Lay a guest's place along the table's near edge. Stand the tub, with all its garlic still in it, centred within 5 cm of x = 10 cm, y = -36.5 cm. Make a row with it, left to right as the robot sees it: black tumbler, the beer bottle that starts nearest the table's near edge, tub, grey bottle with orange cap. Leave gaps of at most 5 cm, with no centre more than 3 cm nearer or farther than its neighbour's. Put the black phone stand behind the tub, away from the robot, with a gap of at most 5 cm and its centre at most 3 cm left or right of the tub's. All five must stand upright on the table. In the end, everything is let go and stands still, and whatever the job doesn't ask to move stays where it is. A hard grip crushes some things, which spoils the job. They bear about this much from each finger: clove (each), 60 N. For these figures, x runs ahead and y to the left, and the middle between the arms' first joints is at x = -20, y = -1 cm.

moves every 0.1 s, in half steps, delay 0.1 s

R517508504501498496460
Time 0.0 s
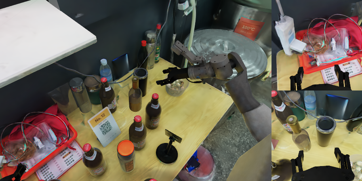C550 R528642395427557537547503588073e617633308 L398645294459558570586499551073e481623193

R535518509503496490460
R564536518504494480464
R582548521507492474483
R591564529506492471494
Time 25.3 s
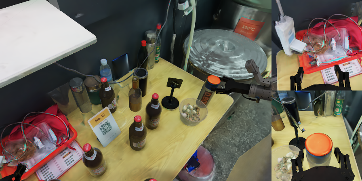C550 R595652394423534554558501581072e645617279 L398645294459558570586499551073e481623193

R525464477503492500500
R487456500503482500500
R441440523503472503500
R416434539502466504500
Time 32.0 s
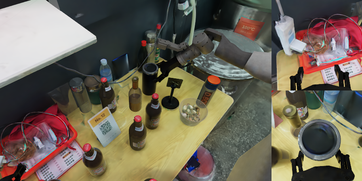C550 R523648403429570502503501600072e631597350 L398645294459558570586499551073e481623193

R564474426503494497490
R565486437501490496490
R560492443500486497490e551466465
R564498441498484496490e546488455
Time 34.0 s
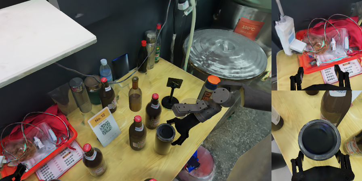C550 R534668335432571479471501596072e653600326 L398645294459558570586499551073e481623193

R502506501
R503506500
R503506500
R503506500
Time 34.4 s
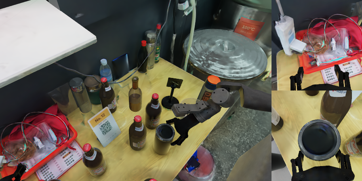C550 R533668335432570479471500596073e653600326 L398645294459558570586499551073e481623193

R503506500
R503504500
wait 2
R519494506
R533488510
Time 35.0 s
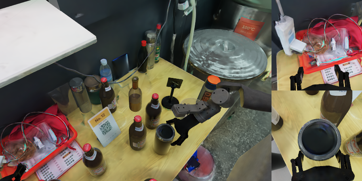C550 R534669335432571479471501596073e653600325 L398645294459558570586499551073e481623193

R544478507502498501500
R551474502500496503500
R551456478494490513477
R548440460492486522477
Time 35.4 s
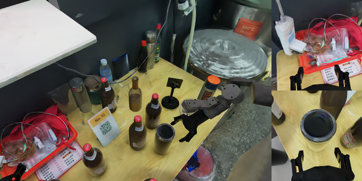C550 R543664336430568477469500595069e659593322 L398645294459558570586499551073e481623193

R524438436488484526485
R501438416485484532500
R473442400484484534500e504518459
R455450393483486533500
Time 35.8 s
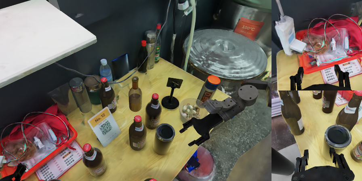C550 R545651322421550464458500591050e663589312 L398645294459558570586499551073e481623193

R438452391483486535500
R434456393481486534500
R436468408485488527500
R439478427489492519500
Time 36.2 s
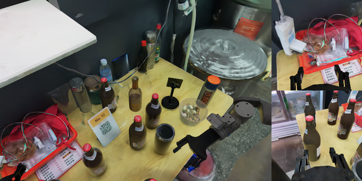C550 R534643301417526451450500586050e661598308 L398645294459558570586499551073e481623193

R449488449494496513500
R458494463496498507500
R475498483
R490496497
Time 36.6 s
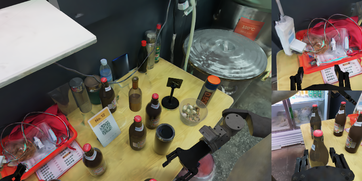C550 R525641291417518448447500585050e655607307 L398645294459558570586499551073e481623193

hold
hold
hold
R485504493
R469510484
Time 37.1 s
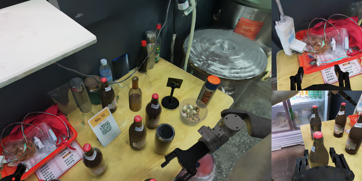C550 R524641290417518448447500585050e654608307 L398645294459558570586499551073e481623193

R454510476
R445508471
R453504472
R461502477
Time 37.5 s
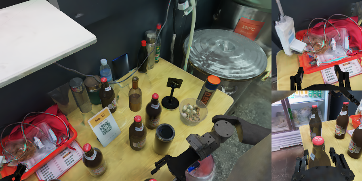C550 R515644285417518448447500585050e648615305 L398645294459558570586499551073e481623193

R472504484
R479502487
R490502494500500500460
R496500499500500500460
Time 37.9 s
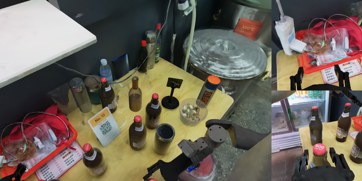C550 R510644282417517448447500585044e644619304 L398645294459558570586499551073e481623193

R499500502500500500462
R500500500500500500472
R500500500500500500472
R500500500500500500472
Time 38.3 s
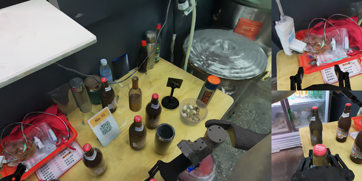C550 R510644282417518448447500585029e643620304 L398645294459558570586499551073e481623193

R500490500
R500480500
R500464500
R498450499
R497454495499498507490
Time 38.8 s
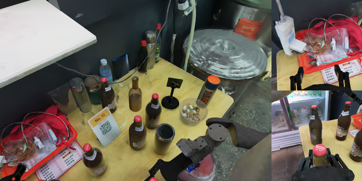C550 R510642283417520448447501585029e644619305 L398645294459558570586499551073e481623193

R497470495499498507490
R498480496
R498480496
R498480496
R498480496
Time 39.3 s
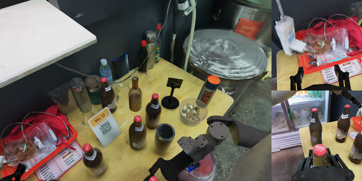C550 R510640283417519448447501585029e644619305 L398645294459558570586499551073e481623193

R498484496
R498490499
R500494500
R500496500
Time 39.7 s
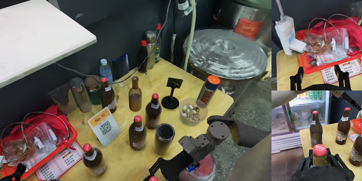C550 R510638282417518448447500585029e644619305 L398645294459558570586499551073e481623193

hold
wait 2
R515498516500504500490
R529494533500508500490
R556496561501514498490
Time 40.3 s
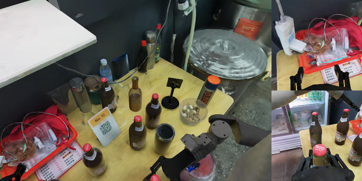C550 R511637284416517449448500585029e647616305 L398645294459558570586499551073e481623193

R575496578500518497490
R586502590501522496490
R591506591501524496490
R592506592501524496490
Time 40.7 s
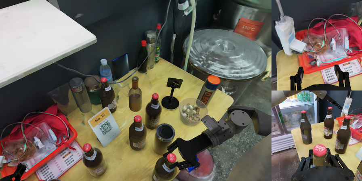C550 R526635301410516461460500592029e658603302 L398645294459558570586499551073e481623193

R594508594501522496490
R594512599501522496490e524448454
R591512602500524494490e514464454
R571512608500528494490
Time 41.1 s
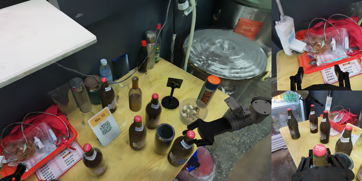C550 R543634319405516475474500597029e665590295 L398645294459558570586499551073e481623193

R551514612501530496490
R514516607500532497490
R485520600501534498490
R473526574500528500490e479550497
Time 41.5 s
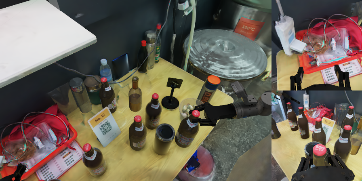C550 R550636341402517496496500600029e665590291 L398645294459558570586499551073e481623193

R477536554500520500490e476550498
R487538534498512499490
R495534522498508499490
R499530510
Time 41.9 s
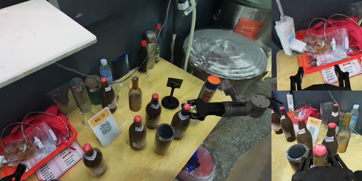C550 R545641350402517508508500600029e661598291 L398645294459558570586499551073e481623193

R501522508
R502512507501500498521
R503508505501500498521
R505508504501500498518
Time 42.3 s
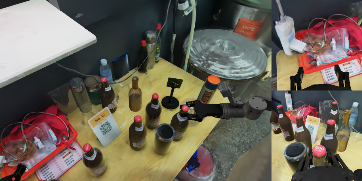C550 R545643351402516509509500600038e660600292 L398645294459558570586499551073e481623193

R507516504
R507518504500502494500
R507520504498502493500
R506514502
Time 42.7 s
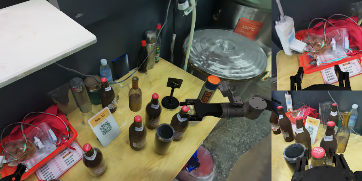C550 R545643351402516509509499600049e660600292 L398645294459558570586499551073e481623193

R504510501
R504506501
R503504500
hold
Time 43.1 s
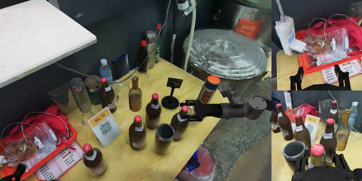C550 R545644351402517509509500600049e661600292 L398645294459558570586499551073e481623193

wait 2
R523496498
R545492497
R569484493
R584478491
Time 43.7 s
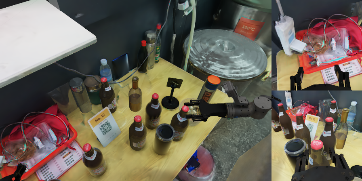C550 R551643351402517509509500600049e662596289 L398645294459558570586499551073e481623193

R575474493
R558472494
R528480495
R507492498e498500487
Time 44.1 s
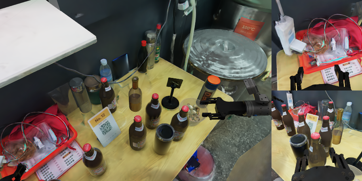C550 R564638350402518509510500600049e665588284 L398645294459558570586499551073e481623193

R498494499e497508492
R497494500
R497496500
R497496497
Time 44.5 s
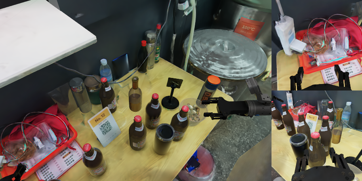C550 R565638349402518510510500600049e665588282 L398645294459558570586499551073e481623193

hold
hold
hold
hold
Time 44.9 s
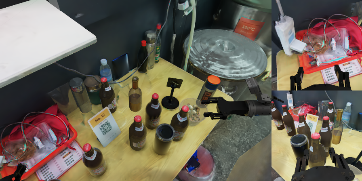C550 R565637349402518509510500600049e665588282 L398645294459558570586499551073e481623193

hold
hold
hold
hold
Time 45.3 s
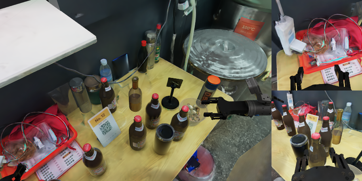C550 R565637349402518509509500600049e665588282 L398645294459558570586499551073e481623193

hold
hold
hold
hold
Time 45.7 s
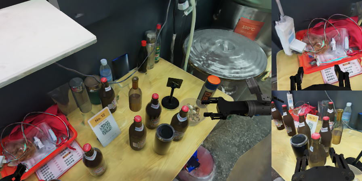C550 R565637349402518509509500600049e665588282 L398645294459558570586499551073e481623193

hold
hold
hold
hold
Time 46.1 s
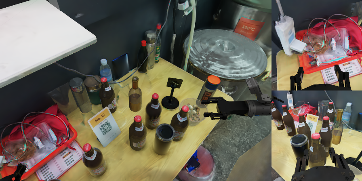C550 R565637349402518509509500600049e665588282 L398645294459558570586499551073e481623193

done
